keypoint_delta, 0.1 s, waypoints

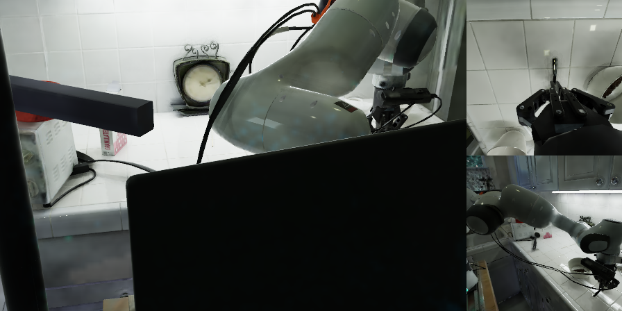R 420 619 1401, 0 100 -1, -98 0 -18, 6. Camera 648, 0 43 90, 100 0 0

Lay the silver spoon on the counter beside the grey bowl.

R505510505495499502506499503
